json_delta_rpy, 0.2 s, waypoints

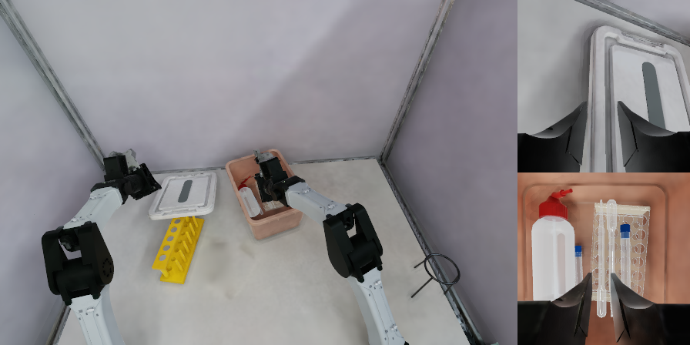R 552 -59 68, 70 22 -68, 30 -95 0, 21. L 583 346 107, 76 -9 -64, 18 -92 35, 35. Camera -76 -19 853, 68 -2 -73, -6 -100 -3

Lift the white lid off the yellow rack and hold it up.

{"right": {"position": {"x": -2.3, "y": -0.5, "z": -0.3}, "rotation": {"roll": 0.0, "pitch": 0.6, "yaw": 0.0}, "grip": 0.26}, "left": {"position": {"x": 0.0, "y": 0.0, "z": 0.1}, "grip": 0.40}}
